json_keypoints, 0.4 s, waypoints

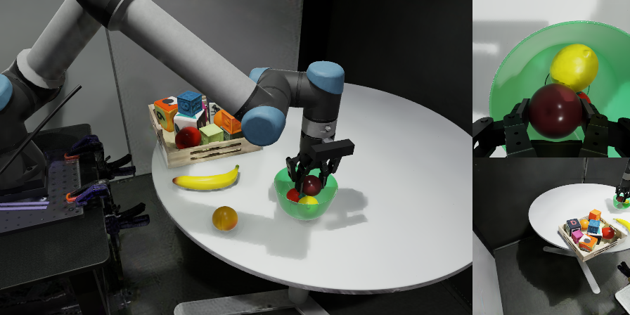R 681 -276 69, 0 0 -100, -100 2 0, 48. Camera 255 -940 699, 27 77 -58, 94 -33 0
{"arm": {"points": [681.4, -275.7, 189.2, 715.4, -276.6, 69.1, 646.9, -275.0, 69.3]}}

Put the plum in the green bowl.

{"arm": {"points": [682.6, -273.4, 184.8, 696.1, -273.6, 64.7, 667.8, -273.0, 64.9]}}
